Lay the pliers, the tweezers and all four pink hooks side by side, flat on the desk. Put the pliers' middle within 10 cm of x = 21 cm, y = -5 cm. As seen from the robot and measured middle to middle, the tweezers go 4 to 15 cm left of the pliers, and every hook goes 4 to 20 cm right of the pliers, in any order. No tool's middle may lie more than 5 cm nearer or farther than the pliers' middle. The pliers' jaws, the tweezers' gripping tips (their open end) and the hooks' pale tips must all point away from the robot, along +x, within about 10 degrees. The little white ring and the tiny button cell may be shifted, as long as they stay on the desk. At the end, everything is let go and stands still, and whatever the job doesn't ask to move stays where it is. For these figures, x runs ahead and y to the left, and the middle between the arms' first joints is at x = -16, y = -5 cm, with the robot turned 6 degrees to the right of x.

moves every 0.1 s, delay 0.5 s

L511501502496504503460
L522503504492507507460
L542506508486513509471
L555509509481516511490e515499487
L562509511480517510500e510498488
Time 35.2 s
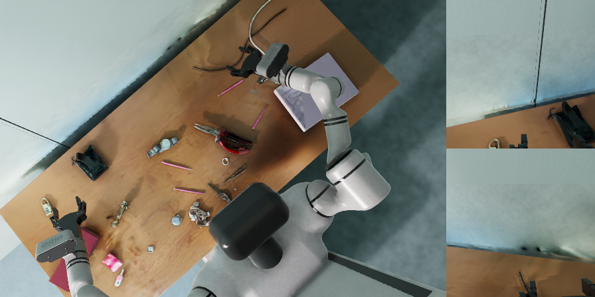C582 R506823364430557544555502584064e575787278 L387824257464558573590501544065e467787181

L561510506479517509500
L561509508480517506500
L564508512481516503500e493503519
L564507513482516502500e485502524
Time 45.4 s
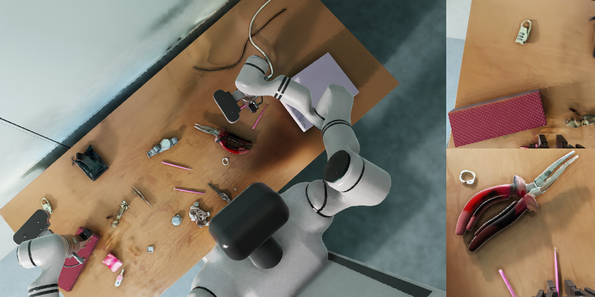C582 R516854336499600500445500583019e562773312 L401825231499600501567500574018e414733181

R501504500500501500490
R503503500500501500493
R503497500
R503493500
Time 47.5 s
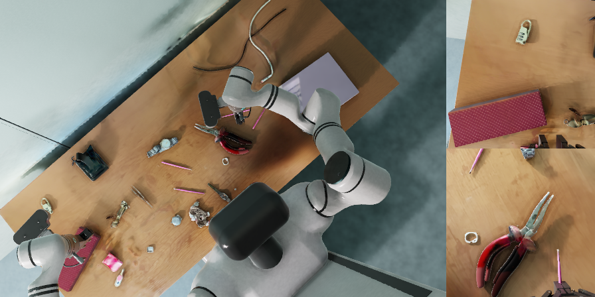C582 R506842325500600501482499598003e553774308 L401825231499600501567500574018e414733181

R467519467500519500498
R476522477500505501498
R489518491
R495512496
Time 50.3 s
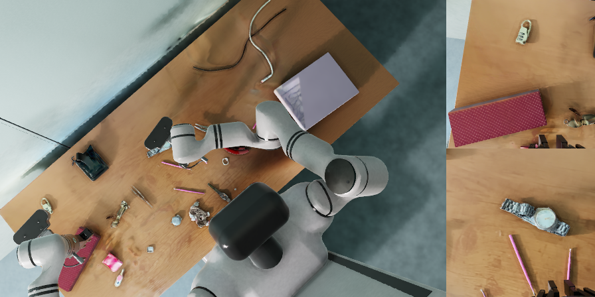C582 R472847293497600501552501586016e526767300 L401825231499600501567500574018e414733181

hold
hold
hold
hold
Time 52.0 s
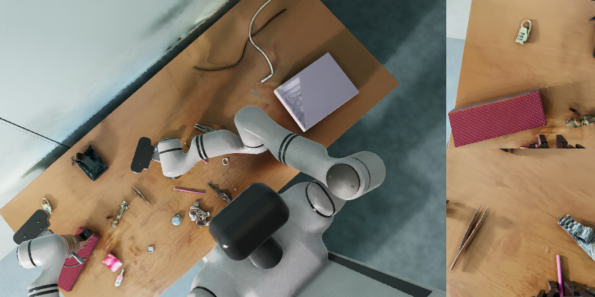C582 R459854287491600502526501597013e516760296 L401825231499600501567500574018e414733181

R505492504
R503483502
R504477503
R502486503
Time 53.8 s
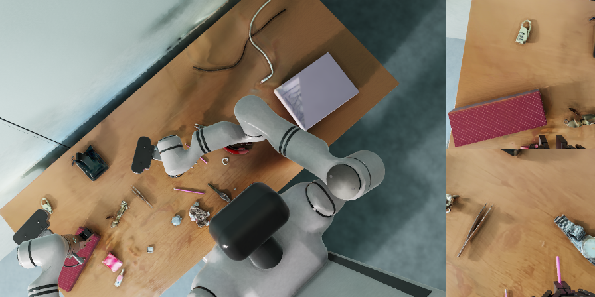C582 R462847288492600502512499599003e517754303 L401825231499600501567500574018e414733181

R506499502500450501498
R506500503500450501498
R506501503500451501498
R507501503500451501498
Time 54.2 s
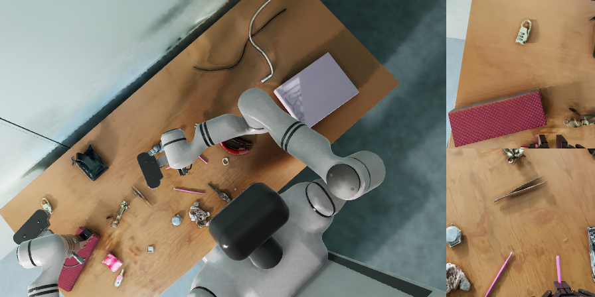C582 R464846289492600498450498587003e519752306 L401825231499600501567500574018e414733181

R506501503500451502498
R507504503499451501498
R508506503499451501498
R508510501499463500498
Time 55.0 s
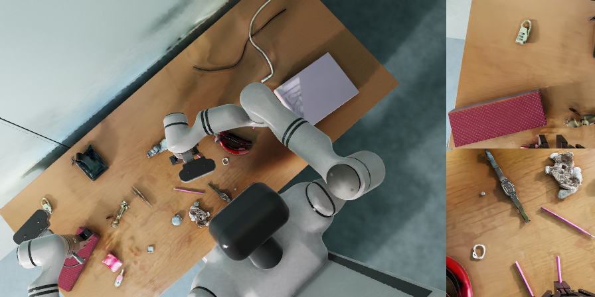C582 R470848291499599489419493442003e520750309 L401825231499600501567500574018e414733181

R501504499
R500501499500500500514
R500500500500500500510
R500500500500500500507
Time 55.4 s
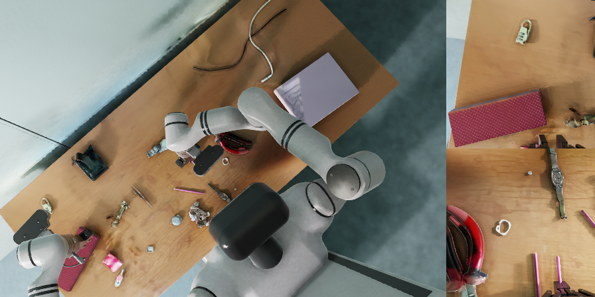C582 R472853292502599489433493426003e519752307 L401825231499600501567500574018e414733181

hold
hold
hold
R500492500
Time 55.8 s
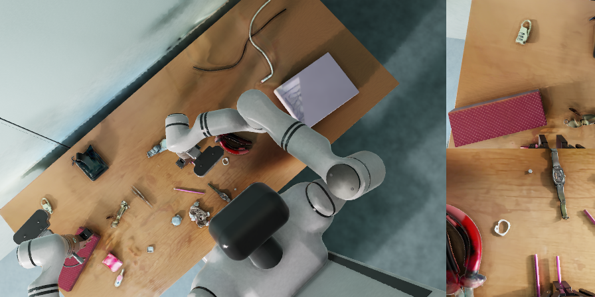C582 R472854292502599489433493426012e519753306 L401825231499600501567500574018e414733181

R500484500
R511477509500504500505
R522474516501507500505
R537480529503517498500
R546486535505527497500
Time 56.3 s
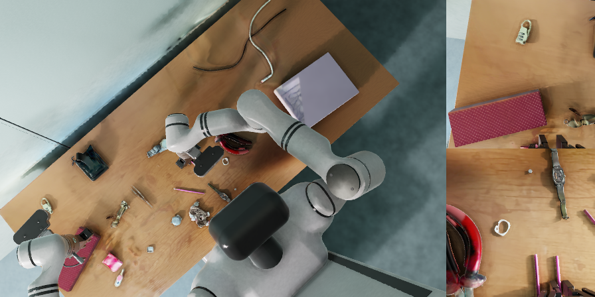C582 R472853291502599489433493426012e519752307 L401825231499600501567500574018e414733181

R551491537505531496500
R549494536505532497500
R549498535506533498500
R550499534506534498500
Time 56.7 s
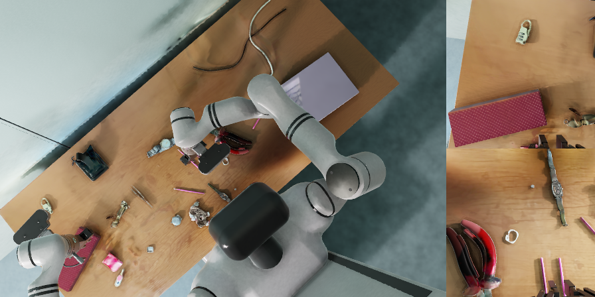C582 R478844294501599489426494433016e526748315 L401825231499600501567500574018e414733181

R549502533506534499500e551504507
R548504533506535499500e551506503
R548508530505533499500
R544510529505531500500
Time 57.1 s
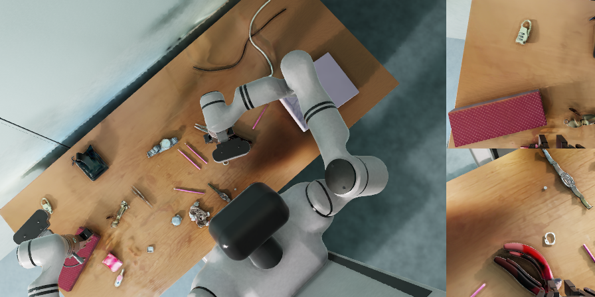C582 R500841309502600496402501480017e546745327 L401825231499600501567500574018e414733181

R530512519504522501500
R518514511502512500500
R507508503500505500500
R502503501
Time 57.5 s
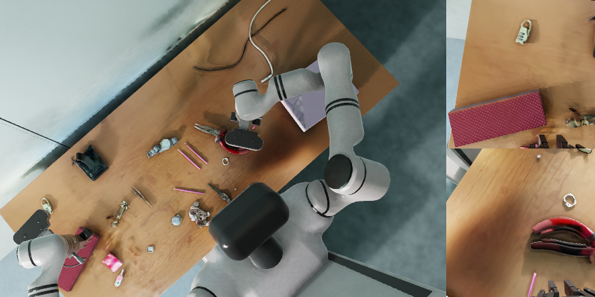C582 R519843322503600503405502531017e564746329 L401825231499600501567500574018e414733181

hold
hold
hold
hold
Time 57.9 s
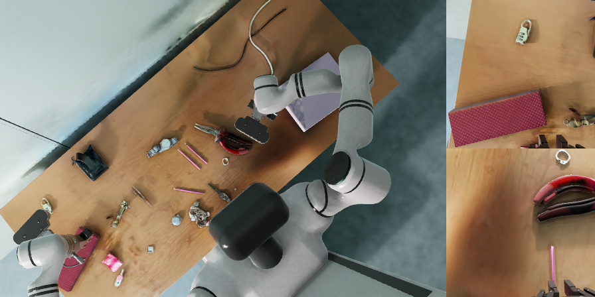C582 R527847328504600506414500551017e573747328 L401825231499600501567500574018e414733181

R497509497
R495517494
R496516494
R499512498
R501507500
R502504499
R501504498500499500496
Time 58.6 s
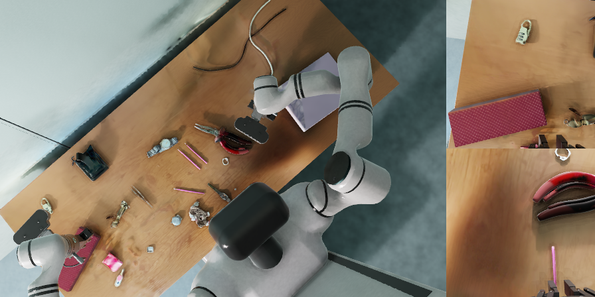C582 R527849327504600506414500552017e573749327 L401825231499600501567500574018e414733181

R501504498
R501504499500500500493
R501504499500500500495
R501503499500500500489
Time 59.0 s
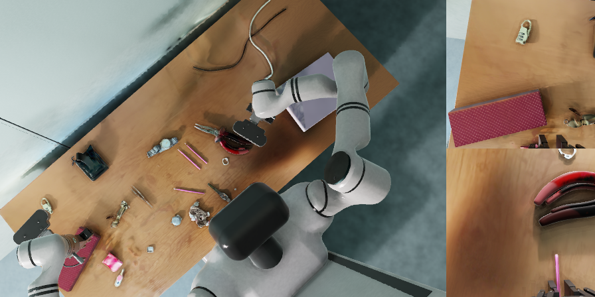C582 R526854326504600506414500552017e572752326 L401825231499600501567500574018e414733181

R500502499500500501492
R500497500
R500492500
R499483499
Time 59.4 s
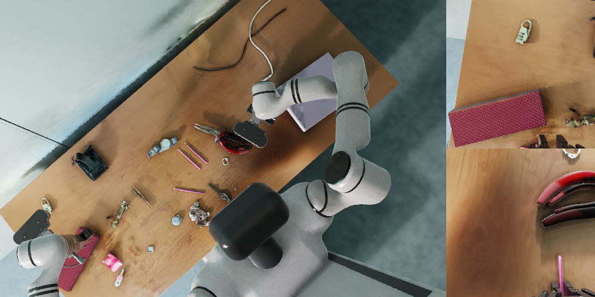C582 R527855325504600506414501551007e572752326 L401825231499600501567500574018e414733181

R498476499
R498484500
R500495501
hold
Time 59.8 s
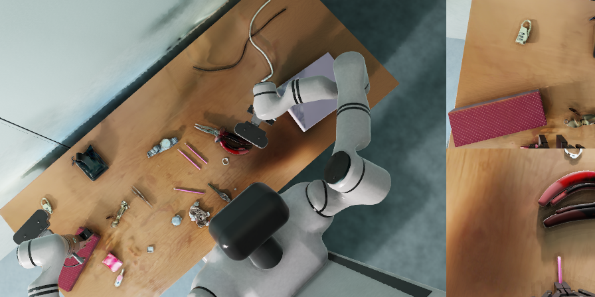C582 R527854325503600505414500551003e572752326 L401825231499600501567500574018e414733181

hold
hold
R493493495501498500498
R485486490501497500498
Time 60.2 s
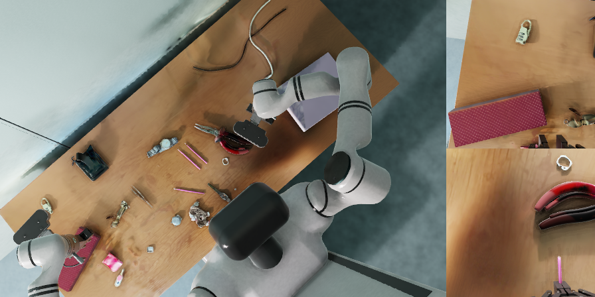C582 R526848325503600505414500551003e572749327 L401825231499600501567500574018e414733181

R466486478500483500498
R453488469500471500498
R445492462499465502498
R446495462500462502498
R446498462500461501498
R445501461500460501498
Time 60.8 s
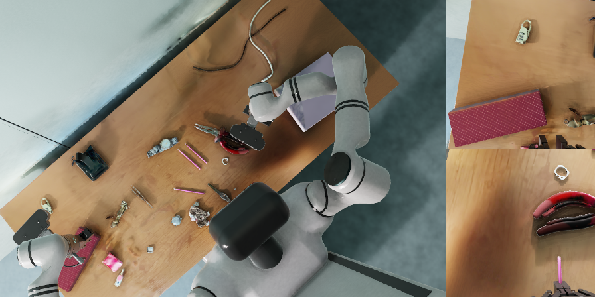C582 R522845322503600507411500546003e568748328 L401825231499600501567500574018e414733181

R445504460499462501498e452507475
R446506459499463501498e454507470
R447511459499467501498
R447515459499471501498
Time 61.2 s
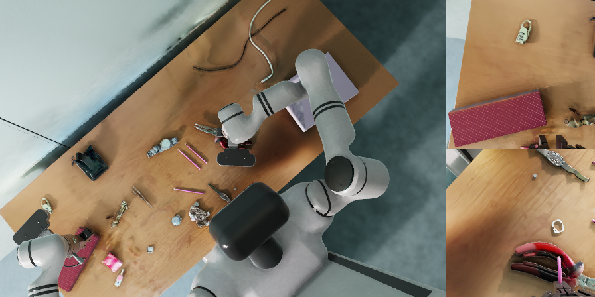C582 R498842306498600507401499488003e545749324 L401825231499600501567500574018e414733181

R460519467499483500498
R471521474499494500498
R486518485
R494513490
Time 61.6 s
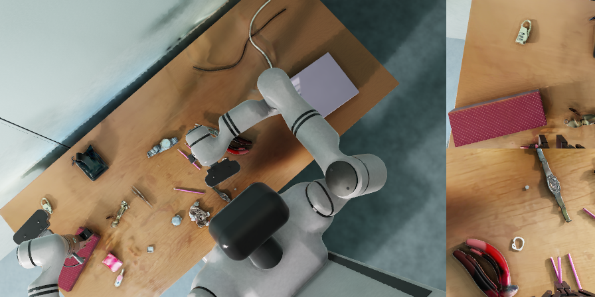C582 R478844293494600505418498443003e528750315 L401825231499600501567500574018e414733181

R499508497
R500504499
R500501500500500500514
R500500500500500500510e497493502
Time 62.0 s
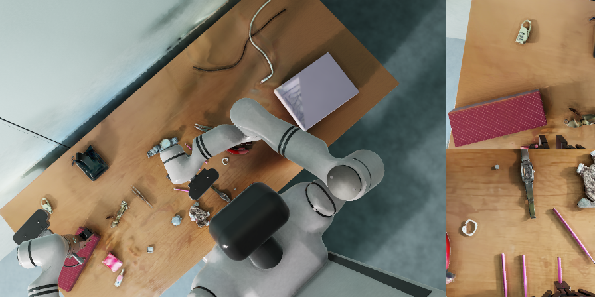C582 R463852282493600503432497426003e515753301 L401825231499600501567500574018e414733181

R500500500500500500507e497493502
hold
hold
hold
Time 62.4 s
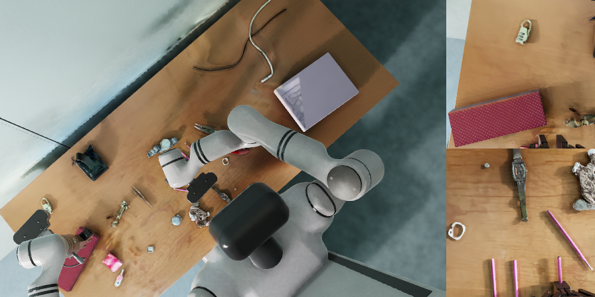C582 R462854281493600502433497426004e514754298 L401825231499600501567500574018e414733181

hold
hold
hold
hold
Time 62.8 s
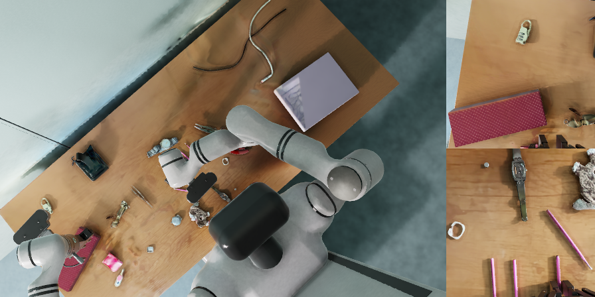C582 R462854281493600502433497426012e513753299 L401825231499600501567500574018e414733181

hold
R500492500
R500484500
R505482491500487499505
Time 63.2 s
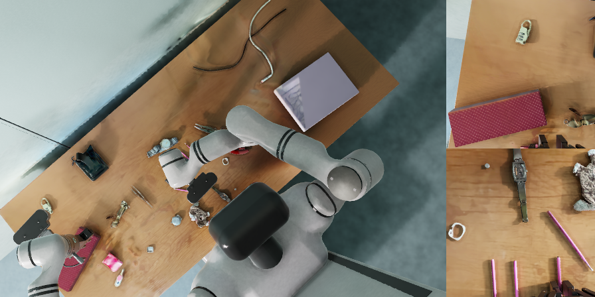C582 R462854281493600502433497426012e513752299 L401825231499600501567500574018e414733181

R510483482501475497505
R514489474500469496500
R515494471500465496500
R512501478500474497500
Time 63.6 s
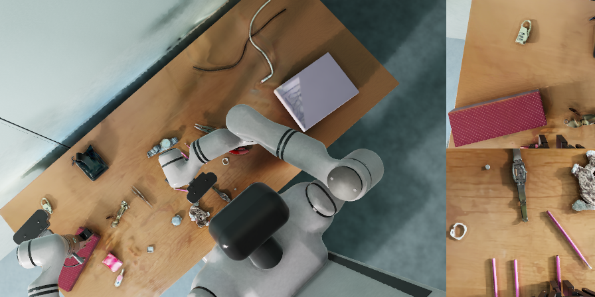C582 R462852281493600503432497426012e513751299 L401825231499600501567500574018e414733181

R508505484500484498500
R504504492500492499500
R501502496e497496498
Re498495500
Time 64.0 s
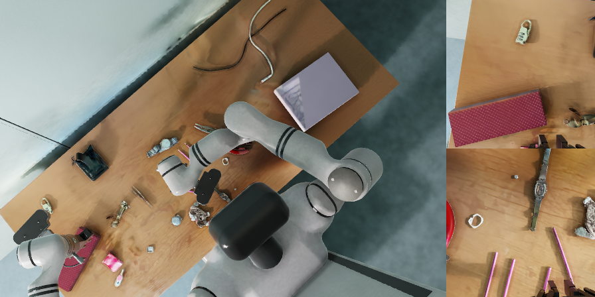C582 R467846272497600501470500404017e512748300 L401825231499600501567500574018e414733181

hold
hold
hold
hold
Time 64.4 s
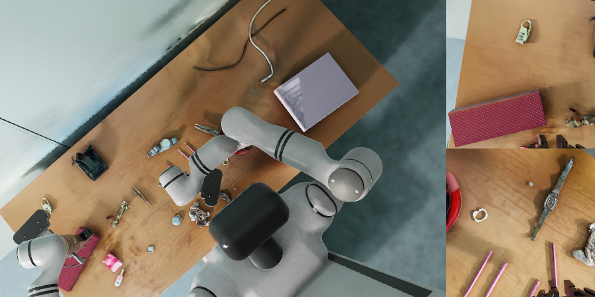C582 R469848268499600500485500401017e510748298 L401825231499600501567500574018e414733181

R507508499
R513517498
R510516497
R503511497
R501507498
R502505499
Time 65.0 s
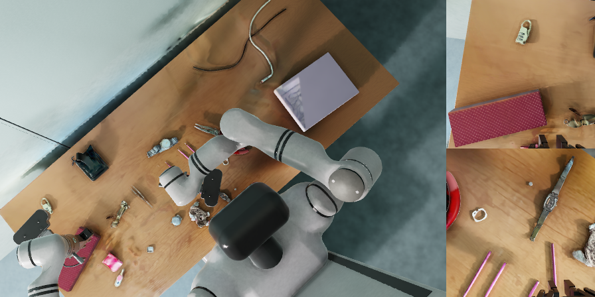C582 R470849268498600501484500401017e510748297 L401825231499600501567500574018e414733181

R502504499500500500496
R502505499e498497499
R502504499500500500493e498497499
R500500500500500500495
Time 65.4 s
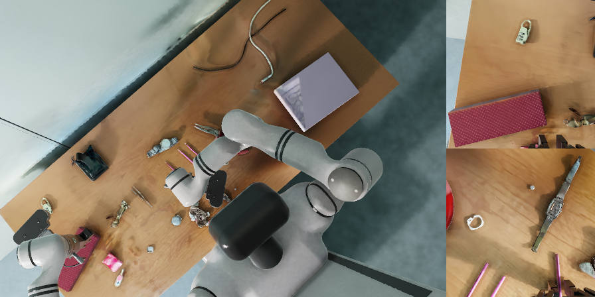C582 R472853268498600500485500401017e511750298 L401825231499600501567500574018e414733181

R500500500
hold
hold
hold
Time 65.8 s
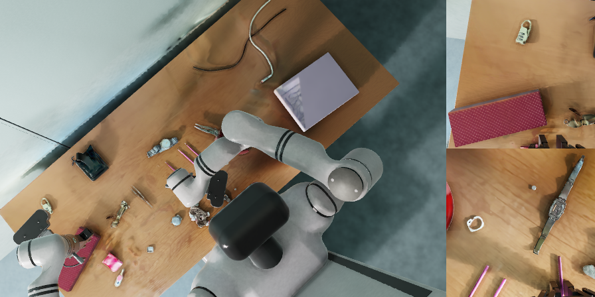C582 R473854268498600501485501401012e511750297 L401825231499600501567500574018e414733181

R501497499499499500511
R501493499499499500511
R495487500499500500507
R491483500
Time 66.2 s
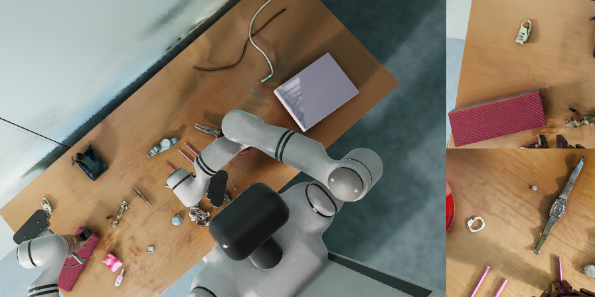C582 R473854268498600501484501401007e511750298 L401825231499600501567500574018e414733181

R492487501
R494492501
R497496501e496492497
R499498500e497494498
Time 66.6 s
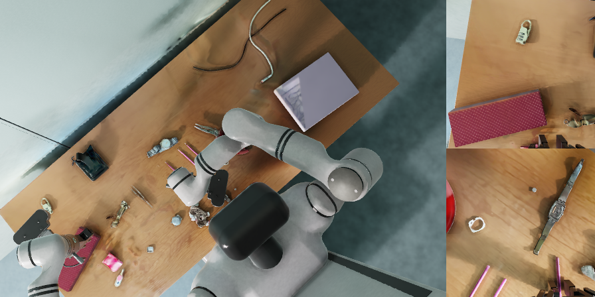C582 R473852267499600500485499401017e511749298 L401825231499600501567500574018e414733181

hold
hold
hold
R504508500
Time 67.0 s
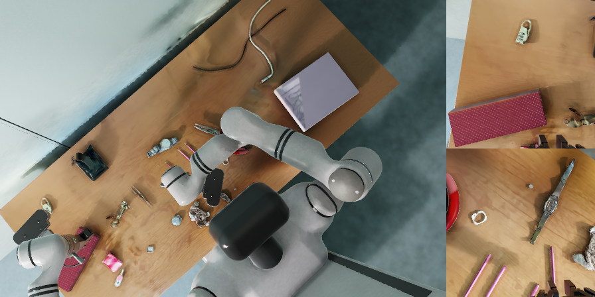C582 R470848267498600500485499401017e510746298 L401825231499600501567500574018e414733181

R509516500
R508516499
R503511498
R500508499
R501506500
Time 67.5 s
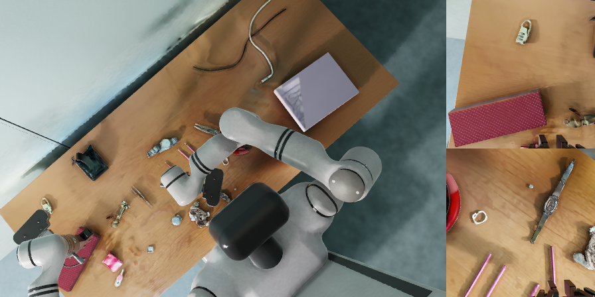C582 R470849268498600500485500401017e510746298 L401825231499600501567500574018e414733181

R502505499501500500495
R502505500501500500495
R502505499500500500493
R503506498
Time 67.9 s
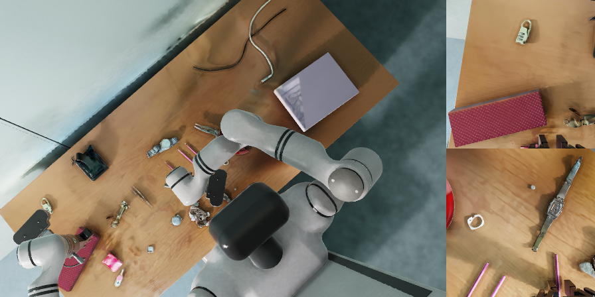C582 R472854268498600500485499401017e511748298 L401825231499600501567500574018e414733181

R503504497499500500490
R504502496499500500492
R504497497
R503492499
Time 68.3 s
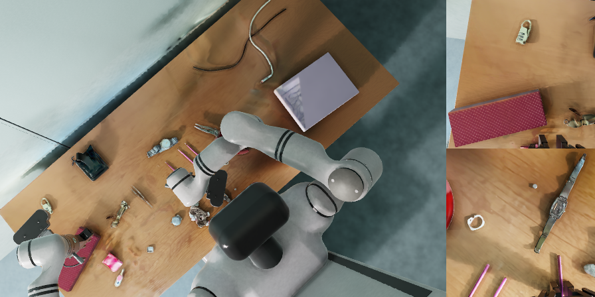C582 R472855268498600501485501401011e511749297 L401825231499600501567500574018e414733181

R500483503
R498477505
R499485505
R500496503
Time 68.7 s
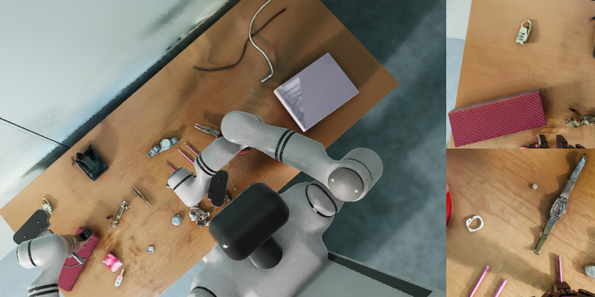C582 R473855267498600500485500401003e511749298 L401825231499600501567500574018e414733181

hold
hold
R498495507500508499498
R496491513499516499498
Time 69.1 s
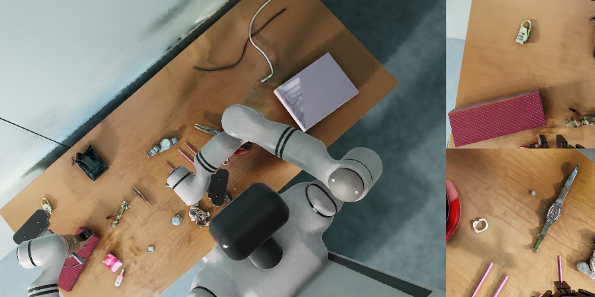C582 R473849268498600500485500401003e511746300 L401825231499600501567500574018e414733181

R490495529499530501498
R488502540499542501498
R489513537500532500498
R492521526500518500498
R498520510499508500498
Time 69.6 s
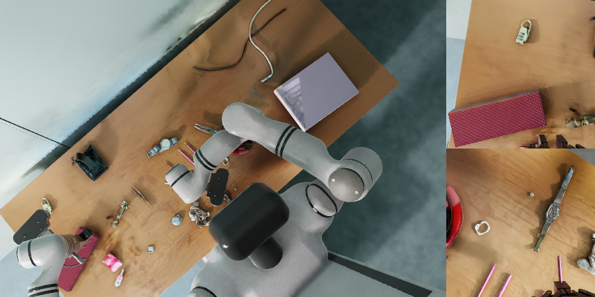C582 R473847270499600500477500403003e511745301 L401825231499600501567500574018e414733181

R501515502
R500509499
R500505499
R500502499500500500514
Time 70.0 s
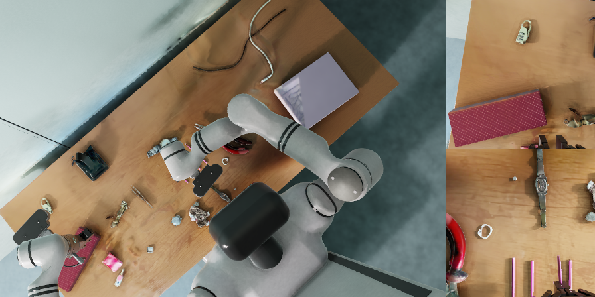C582 R467850285497600501434499425003e514747304 L401825231499600501567500574018e414733181

R501500500500500500510
R501500501500500500507
hold
hold
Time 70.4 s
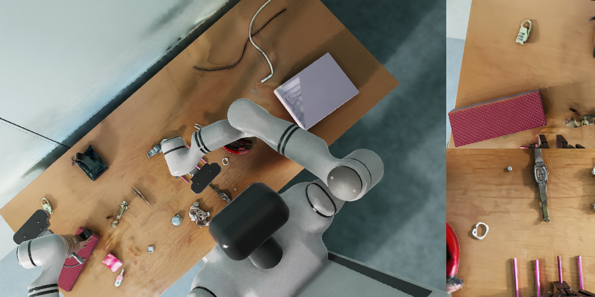C582 R467854286497600500432498426003e514749303 L401825231499600501567500574018e414733181

hold
R500492500
R500484500
R511474510501498501540
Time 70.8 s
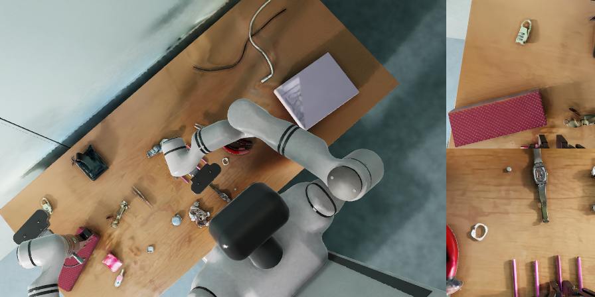C582 R468854286497600500432498426013e514749303 L401825231499600501567500574018e414733181

R524469519502497502540
R541476536506496505539
R550484544508494508520
R553494545508493509508
R550500543508493509500e571504531
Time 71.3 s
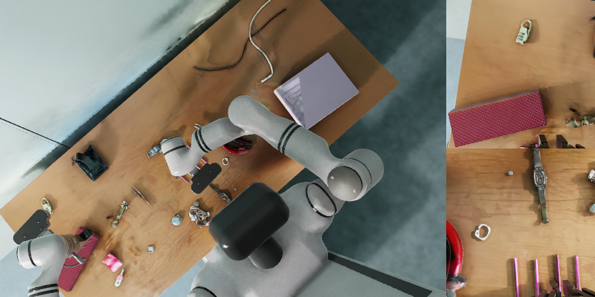C582 R469848285497600499434497425025e518746308 L401825231499600501567500574018e414733181

R536508530506495506500e556516516
R523515519504498503500
R509509506
R504503500
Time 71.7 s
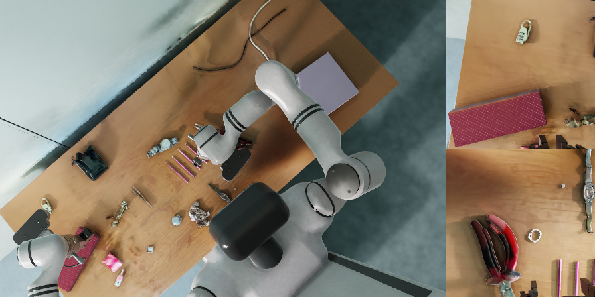C582 R486842298489599507440499420063e531740322 L401825231499600501567500574018e414733181

R499499499
hold
hold
R501504498499501500500
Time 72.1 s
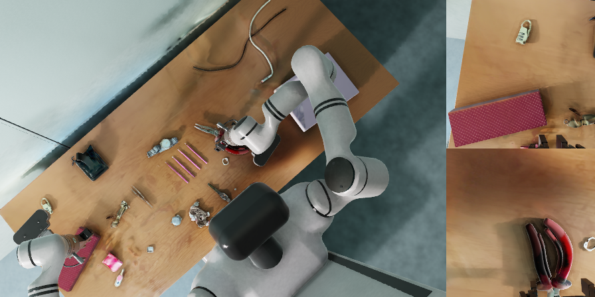C582 R499846309481597514445501416063e550743329 L401825231499600501567500574018e414733181

R502508497
R500512499
R497515500e508522493
R497512500e509522493
R501509498
